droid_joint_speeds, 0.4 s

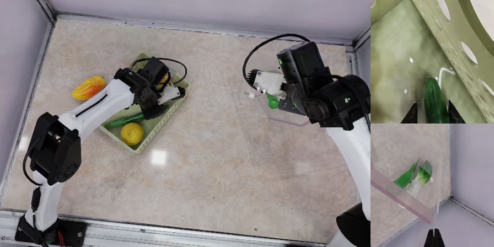R joints 34 113 134 -82 25 -53, 408 -216 297, 58 -12 -80, 79 -13 60, 1. L joints -31 132 107 -55 6 32, 411 135 29, 10 -19 -98, -89 -45 -1, 33. Camera 71 20 920, 32 2 -95, 10 -100 1

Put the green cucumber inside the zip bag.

[0.00, 0.00, 0.00, 0.00, 0.00, 0.00, 1.00, 0.01, 0.00, -0.01, 0.01, 0.01, 0.01, 0.84]
